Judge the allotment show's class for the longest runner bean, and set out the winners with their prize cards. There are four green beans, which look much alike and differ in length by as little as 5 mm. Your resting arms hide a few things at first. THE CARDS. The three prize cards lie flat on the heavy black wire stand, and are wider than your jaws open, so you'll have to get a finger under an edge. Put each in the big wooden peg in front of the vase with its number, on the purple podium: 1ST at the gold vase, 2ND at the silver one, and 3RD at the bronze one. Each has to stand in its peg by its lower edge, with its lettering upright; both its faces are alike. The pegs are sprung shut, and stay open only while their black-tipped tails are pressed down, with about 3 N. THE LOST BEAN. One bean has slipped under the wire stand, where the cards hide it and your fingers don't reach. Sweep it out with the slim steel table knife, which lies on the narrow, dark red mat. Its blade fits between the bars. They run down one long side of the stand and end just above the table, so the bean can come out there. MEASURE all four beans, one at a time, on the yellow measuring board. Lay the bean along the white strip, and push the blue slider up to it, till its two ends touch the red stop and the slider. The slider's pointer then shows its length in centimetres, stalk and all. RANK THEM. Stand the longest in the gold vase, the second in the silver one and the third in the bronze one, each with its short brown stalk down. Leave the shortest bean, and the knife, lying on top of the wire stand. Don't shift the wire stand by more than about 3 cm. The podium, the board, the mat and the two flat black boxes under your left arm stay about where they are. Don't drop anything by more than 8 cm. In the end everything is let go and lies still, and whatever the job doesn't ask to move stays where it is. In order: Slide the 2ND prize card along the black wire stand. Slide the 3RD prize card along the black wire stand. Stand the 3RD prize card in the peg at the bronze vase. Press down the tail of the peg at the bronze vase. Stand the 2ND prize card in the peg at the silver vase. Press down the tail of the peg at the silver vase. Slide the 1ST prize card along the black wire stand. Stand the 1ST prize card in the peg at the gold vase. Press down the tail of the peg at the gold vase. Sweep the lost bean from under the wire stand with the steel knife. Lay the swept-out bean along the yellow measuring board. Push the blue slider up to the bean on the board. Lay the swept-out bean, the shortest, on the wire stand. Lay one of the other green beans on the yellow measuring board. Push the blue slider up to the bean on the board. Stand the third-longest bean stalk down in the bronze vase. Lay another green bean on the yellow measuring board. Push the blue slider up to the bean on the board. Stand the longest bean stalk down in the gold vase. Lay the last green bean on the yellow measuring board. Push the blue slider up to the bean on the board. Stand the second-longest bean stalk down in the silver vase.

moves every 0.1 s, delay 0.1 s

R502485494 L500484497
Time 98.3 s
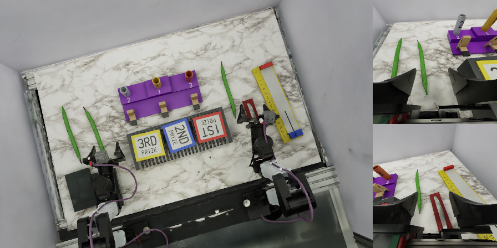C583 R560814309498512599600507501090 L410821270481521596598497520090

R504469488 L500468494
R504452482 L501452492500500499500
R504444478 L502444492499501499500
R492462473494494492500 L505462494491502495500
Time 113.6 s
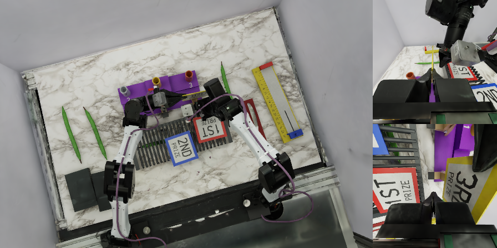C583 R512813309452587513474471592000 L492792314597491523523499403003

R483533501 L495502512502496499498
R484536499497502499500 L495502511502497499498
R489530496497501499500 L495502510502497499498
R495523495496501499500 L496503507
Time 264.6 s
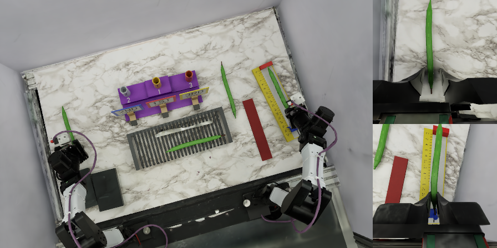C583 R596820305472564571587485547015 L376833269473568568593499538043

R508510498500502496490 L494500503503497502500
R507511497499502496490 L494500502503497501500
R507510497499502496490 L495501501502497501500
R507508498499502497490 L495501501502497501500
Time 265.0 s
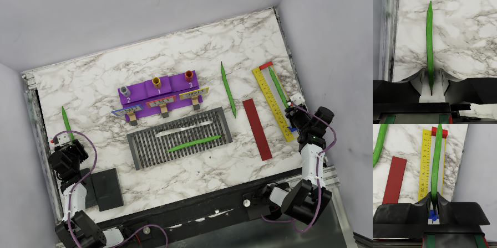C583 R597821306474564572587483547015 L375833269472567569592500538043

R506505499 L495501501502498501500
R504502500 L496500501
L497500500
hold
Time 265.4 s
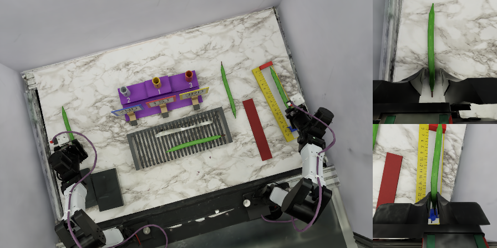C583 R599823305476565572587481545015 L374834270470565570592500540043

hold
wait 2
R499504500
R500509500
R500513500
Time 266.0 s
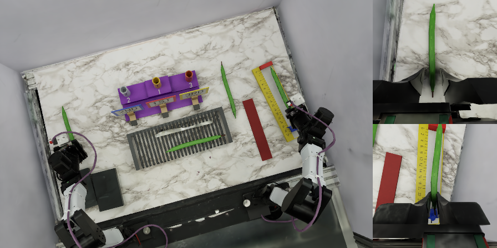C583 R599823305477565572587481545015 L374834269470565570592500540043

R500516499
R501515500
R502513501501500499490
R502508502
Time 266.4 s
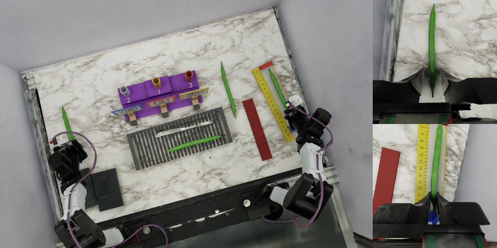C583 R599828305476566571587482546015 L374834269470565570592500540043

R502504502
R502500502502500499518
R501499502502500499518
R501500500501500499517
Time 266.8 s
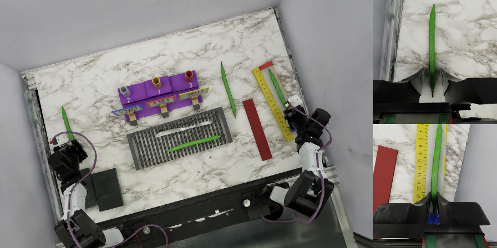C583 R599829305477566572587481546016 L374834269470565570592500540043

hold
R500502498
hold
hold
